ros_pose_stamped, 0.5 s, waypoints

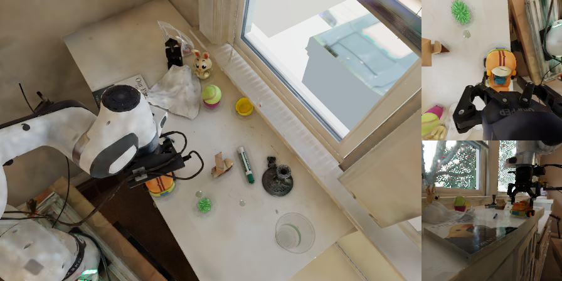R 333 -34 47, 1 1 -100, -90 44 0, 88. Camera 203 -356 811, 35 29 -89, 65 -76 1
pose: {position: {x: 0.3334, y: -0.0344, z: 0.0474}, orientation: {x: -0.530, y: 0.848, z: 0.002, w: 0.005}}
gripper: {position: 0.0876}

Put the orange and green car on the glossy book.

pose: {position: {x: 0.3349, y: -0.0364, z: 0.0398}, orientation: {x: -0.522, y: 0.853, z: 0.002, w: -0.001}}
